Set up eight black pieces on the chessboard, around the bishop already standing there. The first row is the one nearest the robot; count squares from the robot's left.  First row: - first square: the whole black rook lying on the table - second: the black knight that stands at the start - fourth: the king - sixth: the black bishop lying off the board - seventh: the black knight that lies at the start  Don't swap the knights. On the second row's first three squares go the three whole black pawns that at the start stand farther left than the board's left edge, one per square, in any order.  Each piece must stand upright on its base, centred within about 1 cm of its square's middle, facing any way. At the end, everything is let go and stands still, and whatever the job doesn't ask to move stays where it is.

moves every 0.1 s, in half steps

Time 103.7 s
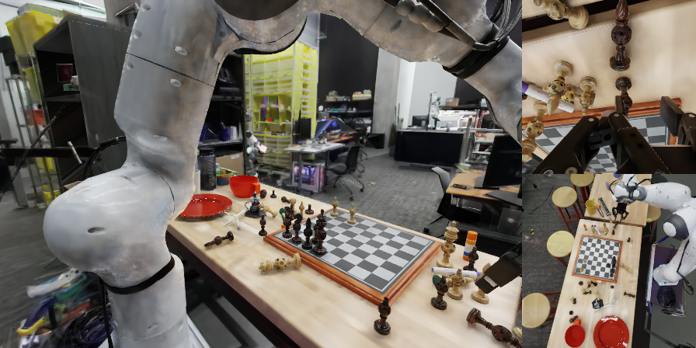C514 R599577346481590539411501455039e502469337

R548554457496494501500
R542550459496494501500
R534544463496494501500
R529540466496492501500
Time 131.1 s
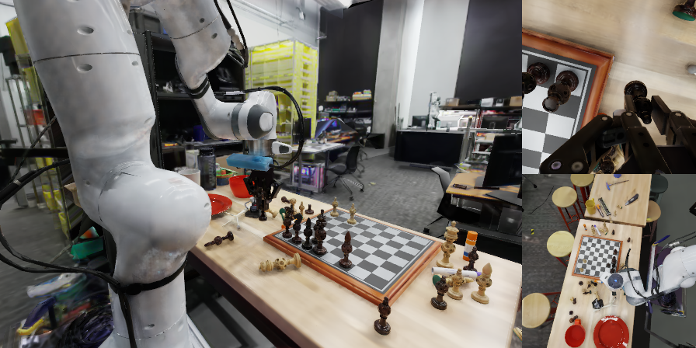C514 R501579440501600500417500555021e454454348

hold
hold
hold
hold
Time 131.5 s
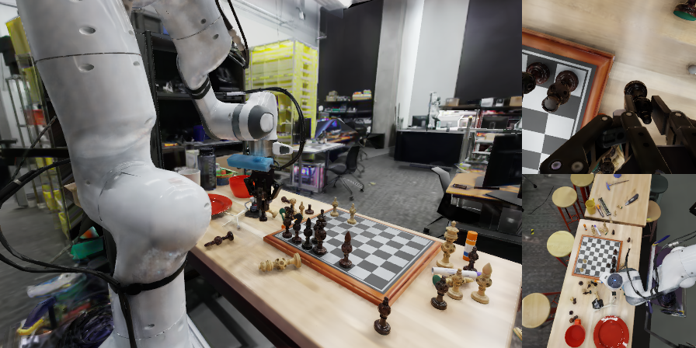C514 R501579440500600500417500555021e455454348

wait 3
R509482498
R519464495
R544428488
R566400481
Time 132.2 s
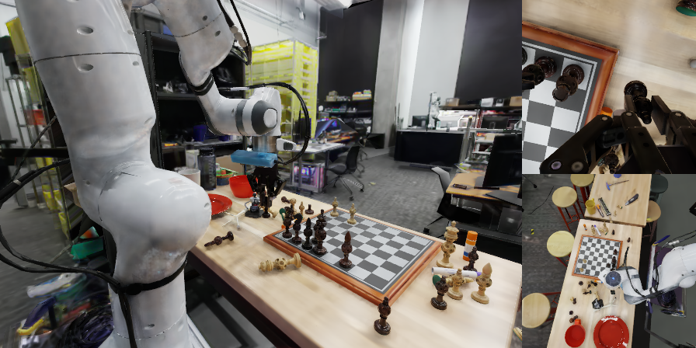C514 R505575441499600500417500555021e455454347

R590390472
R605392465500500500490
R604412463
R598430466496500501490
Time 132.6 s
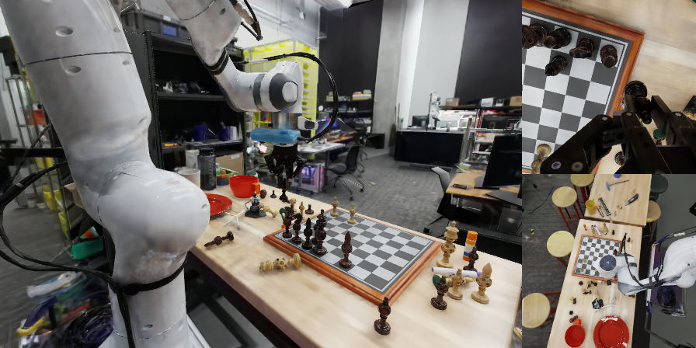C514 R517561438498600501417498555021e454454344

R570472475
R548506483
R528552490
R518582493
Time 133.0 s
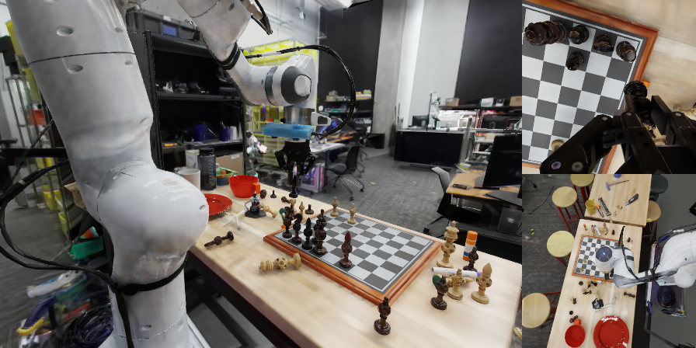C514 R525559435496600500417496556021e457454345

R516578495
R515588493
R512586493499500493490
R512584493499500493490
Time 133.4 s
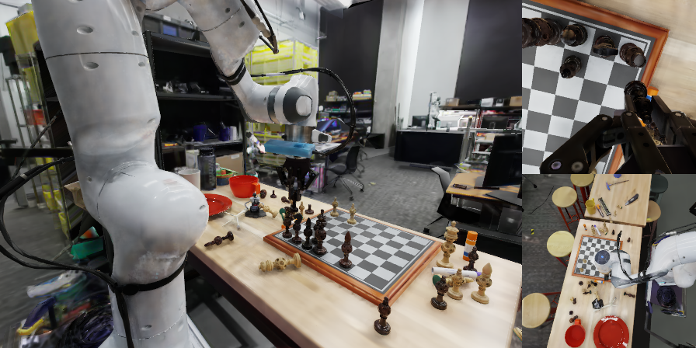C514 R526571435495600499417496556021e461455350

R511576491499500493490
R509564493499500493490
R509552493499498493490
R508542494499498493490
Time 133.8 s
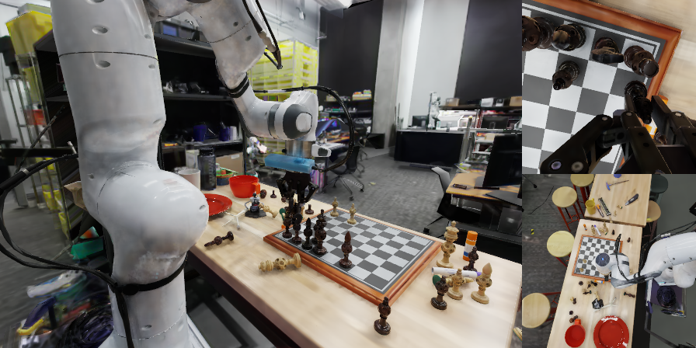C514 R526580435495600499417496556021e465456354

R508534494499498493490
R508528494499498493490
R508526494501498492490
R508526494501498492490
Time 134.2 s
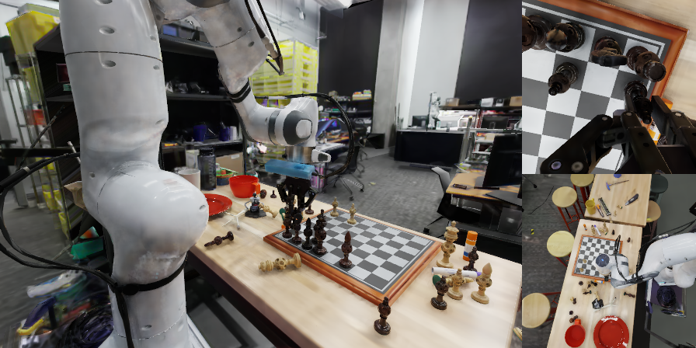C514 R526583435495600499417496556021e466456356

R507526492499498493490
R507522492499498493490
R508516494499498493490
R508512494499498493490
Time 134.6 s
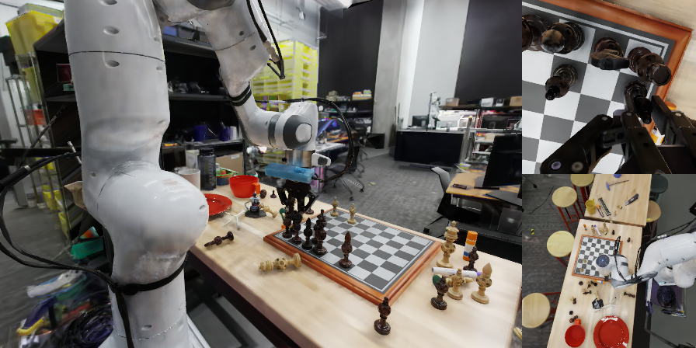C514 R526586435495600499417496556021e467457357

R508508494499498493490
R508506494501498492490
R508506494501498492490
R507506492499498493490
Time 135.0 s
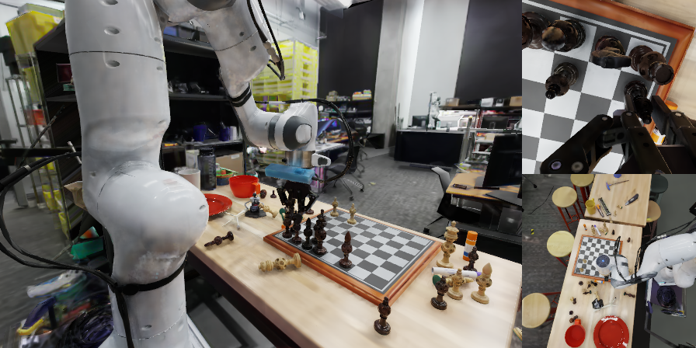C514 R526586435496600499417497556021e467457357

R504506492
R502502493
R502500496
R499500496
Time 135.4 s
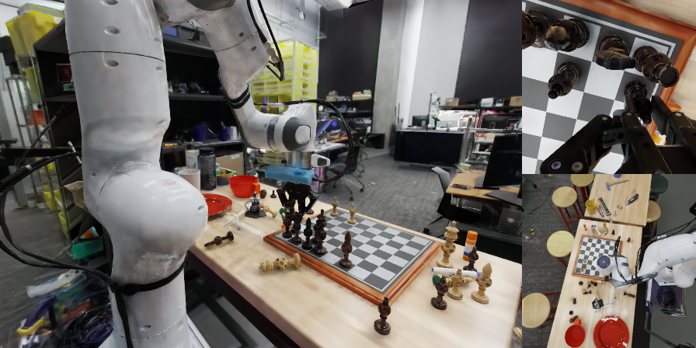C514 R527587435498600499416499555021e467457357

R499500496
R499500496
R499500496
R499500496
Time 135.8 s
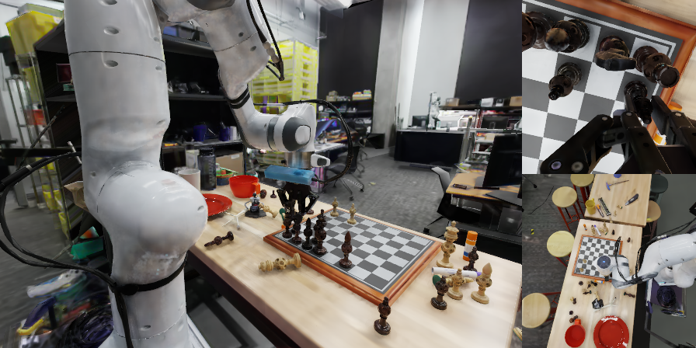C514 R527587435498600499417499556021e467457357

hold
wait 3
R497500500500500500514
R497500500500500500510
R497500500500500500510
